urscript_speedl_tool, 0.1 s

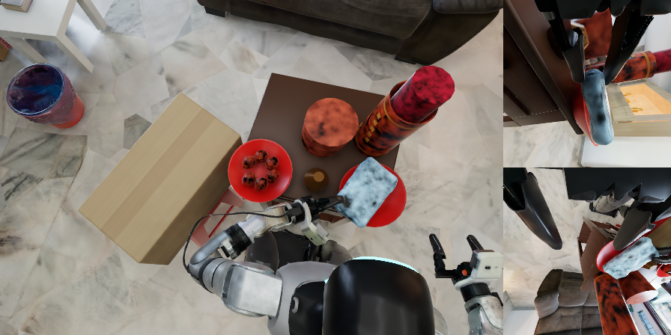R 439 727 31, 0 43 90, -100 -1 0, 78. L 206 801 129, 91 29 30, 27 -96 11, 27. Camera 1609, -1 96 26, 100 1 0

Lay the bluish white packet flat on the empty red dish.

speedl(in_tool([0.000, 0.000, 0.000, 0.00, 0.00, 0.00]), a=5) # right
rq_move(0) # right
speedl(in_tool([-0.004, -0.003, 0.006, 0.00, 0.00, 0.00]), a=5) # left
rq_move(255) # left
